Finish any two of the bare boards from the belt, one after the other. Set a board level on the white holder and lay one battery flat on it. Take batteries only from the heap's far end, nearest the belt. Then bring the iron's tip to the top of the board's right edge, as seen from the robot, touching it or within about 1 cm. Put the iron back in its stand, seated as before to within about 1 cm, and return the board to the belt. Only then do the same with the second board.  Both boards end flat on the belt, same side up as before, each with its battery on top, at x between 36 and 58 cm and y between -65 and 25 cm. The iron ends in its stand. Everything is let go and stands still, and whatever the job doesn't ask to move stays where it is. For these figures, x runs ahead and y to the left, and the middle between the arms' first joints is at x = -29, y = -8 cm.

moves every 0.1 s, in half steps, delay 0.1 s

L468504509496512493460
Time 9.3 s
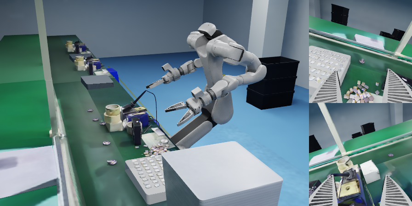C519 R489656761413537468477528593119e643593780 L525659630415539465453471584119e669615706

L436508519493522485460
L396502525488534481460e421660344
L372498529486542478485e357678299
L358494533483546477493
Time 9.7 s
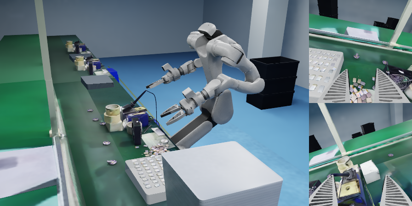C519 R489656761413537468477528593119e643593780 L510664636416550481467481593059e657634684

L354492528482548476500e327558217
L357498521481546474500e316464176
L354516519480548465500e295396170
L338534517477550456500e245366192
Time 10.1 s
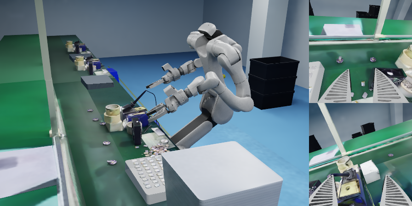C519 R489656761413537468477528593119e643593780 L489665647417556499489486598059e629645649

L329546499474546450500e209336232
L329558473471534447500e198328298
L332562447471520450500e209328371
L339566447476508454500e235350442
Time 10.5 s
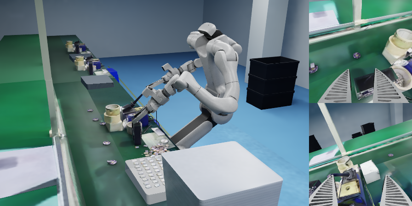C519 R489656761413537468477528593119e643593780 L469676659432572514511491599059e598633623

L343566461482500460500e258370498
L353560484486496466500e284382539
L363550508490496473500e308380571
L392526516496498482500
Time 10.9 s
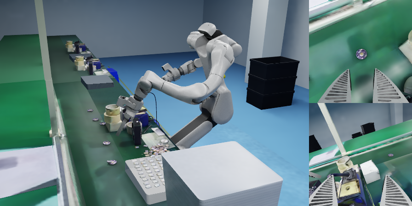C519 R489656761413537468477528593119e643593780 L446695657456590507512498599059e558613622

L417514514497498488500
L451500509
L477490505
L493494500
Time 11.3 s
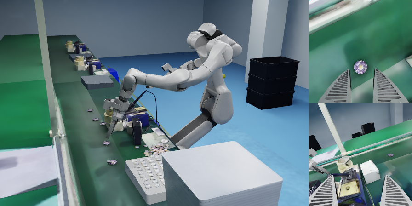C519 R489656761413537468477528593119e643593780 L433699660464593505511499599059e539598634

L498500497
L498500497
L498498497
L498498497
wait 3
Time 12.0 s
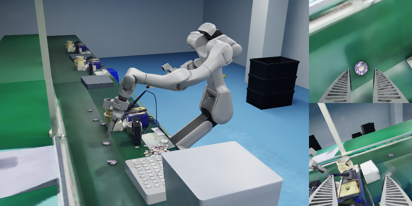C519 R489656761413537468477528593119e643593780 L433699659464593505511499599059e538597635

L490518499
L477538498
L473540498
L472534501
L482528502
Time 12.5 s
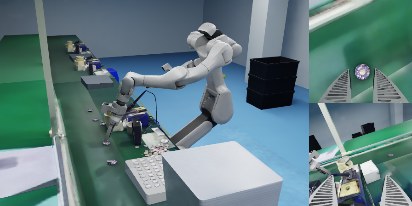C519 R489656761413537468477528593119e643593780 L430706659464593505511499599059e535596639

L490522504
L497516502
L498510501
L500506500
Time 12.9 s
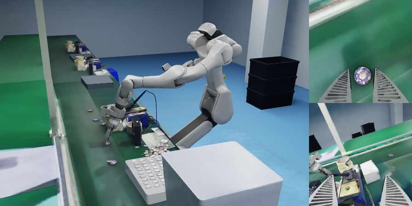C519 R489656761413537468477528593119e643593780 L428711659464593505511499599059e533595643

L500506500
L500504500500500500487
L501502502500500500487e497490499
L501500502500500500493e497490499
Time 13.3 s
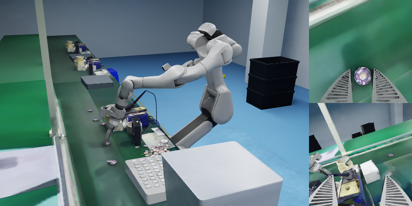C519 R489656761413537468477528593119e643593780 L428712659464593505511499599049e532595644

hold
hold
L505504504
L505502504502502499489
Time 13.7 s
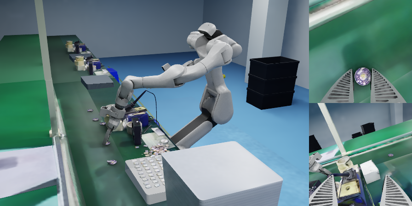C519 R489656761413537468477528593119e643593780 L427711658463593505511499599045e532594644

L504502502502500499489
L500498500500500500493
L497498499500500500494
L498498501500500500494
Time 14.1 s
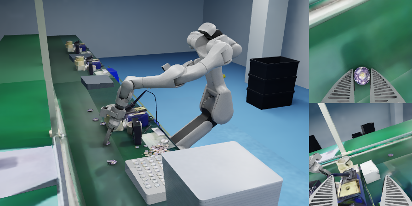C519 R489656761413537468477528593119e643593780 L428712659464593505512499599041e532594644

L497498499500500500504
hold
hold
hold
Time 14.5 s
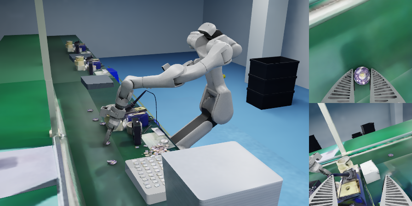C519 R489656761413537468477528593119e643593780 L428711659464593506512499599041e532594644

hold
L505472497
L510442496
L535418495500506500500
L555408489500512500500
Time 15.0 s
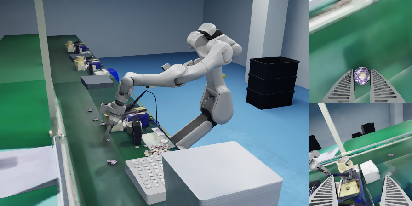C519 R489656761413537468477528593119e643593780 L429703659463593505512499599041e535593638

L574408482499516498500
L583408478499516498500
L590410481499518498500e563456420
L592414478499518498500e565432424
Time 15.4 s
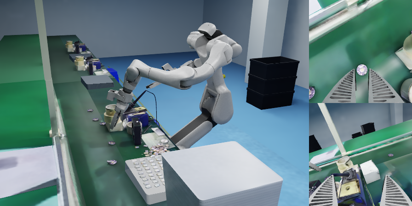C519 R489656761413537468477528593119e643593780 L443684658464593510523498597032e545591623

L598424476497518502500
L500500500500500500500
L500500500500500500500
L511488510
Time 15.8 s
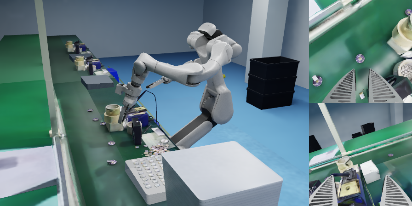C519 R489656761413537468477528593119e643593780 L452676657465593513529498596033e553584614

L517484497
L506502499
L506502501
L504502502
